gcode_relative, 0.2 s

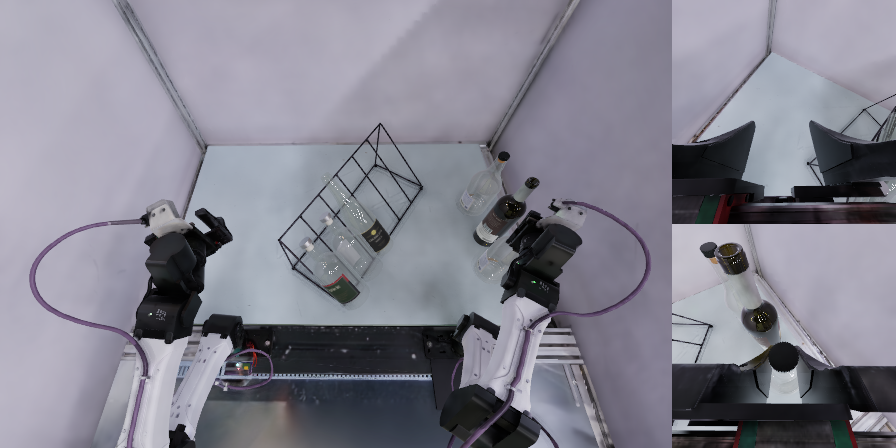R 238 -451 209, 81 -49 -31, -52 -85 -3, 33. L 217 343 264, 92 30 -25, 36 -90 25, 86. Camera -121 11 856, 51 3 -86, 1 -100 -2

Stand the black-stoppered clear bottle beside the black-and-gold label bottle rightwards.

T1 G91 G1 X-0.6 Y-0.3 Z-5.3 A0.3 B0.1 C-0.1 S0.0
